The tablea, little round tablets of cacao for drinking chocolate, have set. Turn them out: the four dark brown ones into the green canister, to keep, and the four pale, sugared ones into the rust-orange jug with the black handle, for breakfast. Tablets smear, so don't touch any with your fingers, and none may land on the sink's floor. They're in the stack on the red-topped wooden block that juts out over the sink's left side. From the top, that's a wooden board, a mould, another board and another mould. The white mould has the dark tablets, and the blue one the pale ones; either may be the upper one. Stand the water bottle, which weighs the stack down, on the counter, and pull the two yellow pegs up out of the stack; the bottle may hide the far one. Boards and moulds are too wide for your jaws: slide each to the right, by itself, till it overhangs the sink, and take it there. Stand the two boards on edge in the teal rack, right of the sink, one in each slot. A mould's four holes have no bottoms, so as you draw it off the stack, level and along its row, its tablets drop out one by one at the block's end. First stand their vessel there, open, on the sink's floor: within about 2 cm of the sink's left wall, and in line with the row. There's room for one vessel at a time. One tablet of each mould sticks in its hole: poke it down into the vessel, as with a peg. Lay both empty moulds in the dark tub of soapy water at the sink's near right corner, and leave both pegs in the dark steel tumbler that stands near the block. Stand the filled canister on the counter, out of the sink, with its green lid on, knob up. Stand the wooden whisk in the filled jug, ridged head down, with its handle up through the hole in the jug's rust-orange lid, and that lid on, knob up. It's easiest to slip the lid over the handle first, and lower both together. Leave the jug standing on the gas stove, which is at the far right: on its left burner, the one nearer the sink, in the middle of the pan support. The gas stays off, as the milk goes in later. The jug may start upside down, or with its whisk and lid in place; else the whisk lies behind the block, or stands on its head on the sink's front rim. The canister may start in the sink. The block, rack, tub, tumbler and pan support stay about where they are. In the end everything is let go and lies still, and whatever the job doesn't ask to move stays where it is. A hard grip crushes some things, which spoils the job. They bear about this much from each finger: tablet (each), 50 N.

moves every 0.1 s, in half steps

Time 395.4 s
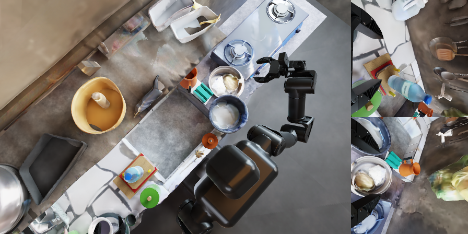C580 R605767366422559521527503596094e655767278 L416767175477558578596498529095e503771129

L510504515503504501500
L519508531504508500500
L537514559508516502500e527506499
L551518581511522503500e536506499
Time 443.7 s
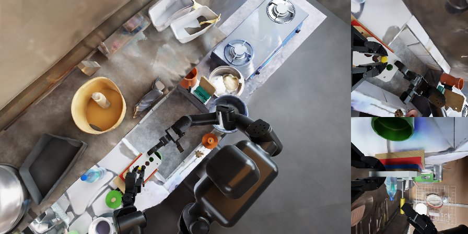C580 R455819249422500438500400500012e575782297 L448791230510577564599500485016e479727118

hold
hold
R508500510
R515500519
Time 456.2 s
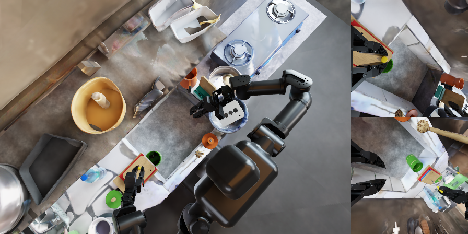C580 R520793307428561465430438535028e644732321 L448791231510577563599500485016e478727118

R401532452477522487500
R383534416467524491500
R390540421473524485500
R398548414473524483500e384626452
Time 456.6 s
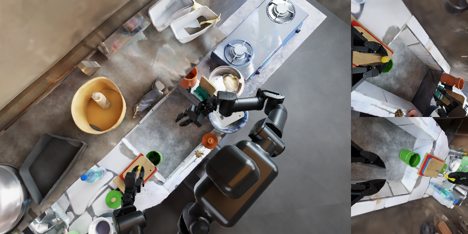C580 R499803294429562468433455559028e628767312 L448791231510577563599500485016e478727118

R400550413473522483500e377610442
R400556413472524481500
R400556418473524480500
R405562418474522482500
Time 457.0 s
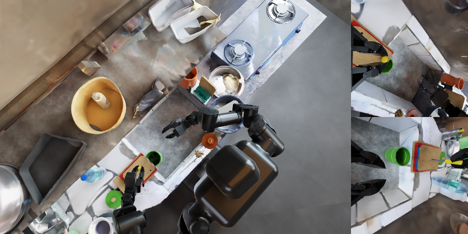C580 R478814277431565468442477578028e603784299 L448791231510577563599500485016e478727118

R409568422477522483500
R419582423481520483500
R424588423484516484500
R437592432487514484507
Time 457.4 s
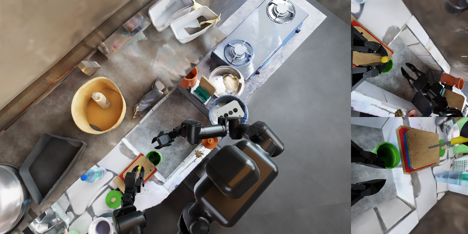C580 R461830262434568468452493587028e584790284 L448791231510577563599500485016e478727118

R445590437491512487507
R463570454494506489507e451492477
R479552466495504491500e464488506
R488522495
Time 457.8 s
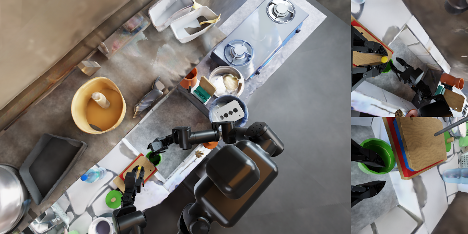C580 R454842254436570469456500590036e575789278 L448791231510577563599500485016e478727118

R496508497
hold
hold
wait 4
R499512498
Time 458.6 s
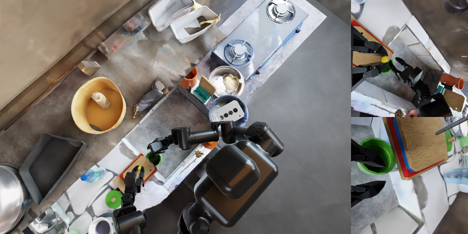C580 R454843253436571469456500590036e574788278 L448791231510577563599500485016e478727118

R495524496
R493540492
R490548494
R492546498
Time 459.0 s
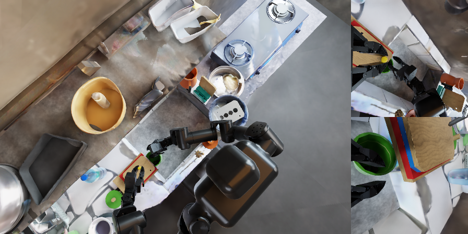C580 R452851252436570469456501590036e572787280 L448791231510577563599500485016e478727118

R494538501
R498520501502498499464
R501508502502498499464
R500500500500500500474
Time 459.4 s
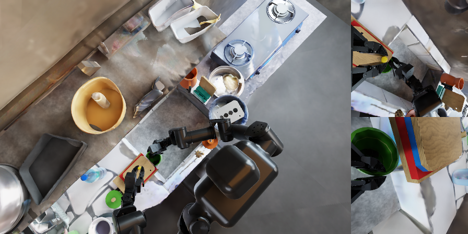C580 R451854252437571469456500590010e570786281 L448791231510577563599500485016e478727118

R501500502500500500491
R500502500500500500491
R500502500500500500491
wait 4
R501488506
R502474512500504500491
R499474548501512502491
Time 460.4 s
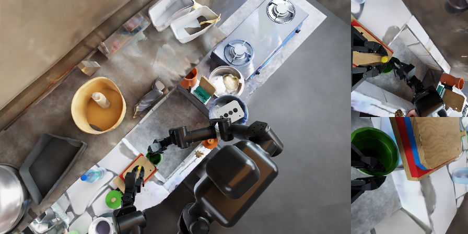C580 R452852254436571470457500591010e571786283 L448791231510577563599500485016e478727118

R496484580499520503491e513496532
R501498602500524500491e516494537
R500496607503524501491
R495490603501524502491
